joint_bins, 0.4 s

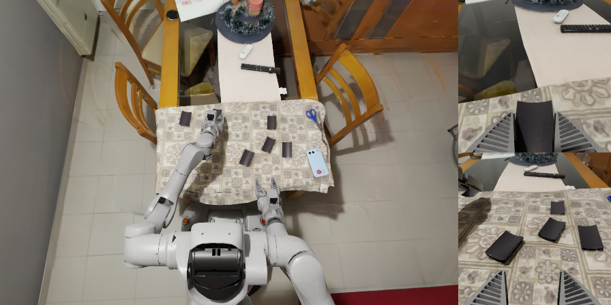R joints -126 -25 -2 -158 16 -23 -21, 290 -191 104, 82 6 -57, 7 -100 -1, 64. L joints 37 9 27 -103 -39 55 38, 652 43 61, 77 -10 -64, -14 -99 0, 46. Camera 23 -36 1333, 31 1 -95, 0 -100 -1

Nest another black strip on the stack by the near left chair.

128 128 128 128 128 128 128 139 141 162 96 112 123 135 96 76
